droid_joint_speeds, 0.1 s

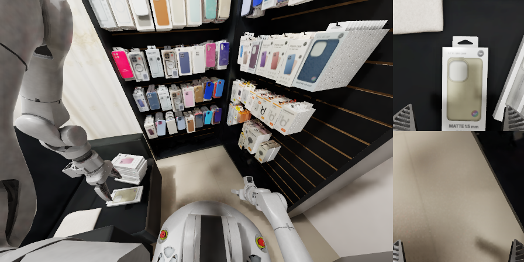R joints -67 0 0 -101 0 -56 0, 420 -229 -168, 48 0 -88, -1 -100 -1, 119. L joints -79 6 -132 -120 110 36 4, 277 481 129, -1 0 -100, 98 20 -1, 101. Base. Head 4 38. Camera 38 28 683, 78 8 -62, 6 -100 -5

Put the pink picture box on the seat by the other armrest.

[0.00, 0.00, 0.00, 0.00, 0.00, 0.00, 0.00, 0.01, -0.34, -0.19, 0.07, 0.38, 0.02, 0.30, 0.59, 0.15, 0.000, 0.000, 0.00, 0.00, 0.00]
